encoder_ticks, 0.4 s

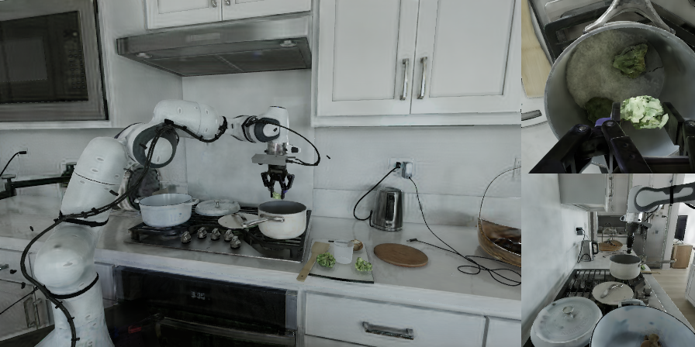R joints -10 24 16 -74 -4 100 -23, 688 38 210, 4 4 -100, -47 88 2, 41. Camera 52 -815 476, 54 83 -16, 84 -55 -1
1939,2316,2228,1205,2000,3181,1783,41

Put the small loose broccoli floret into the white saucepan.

1964,2425,2213,1269,1963,3219,1809,41
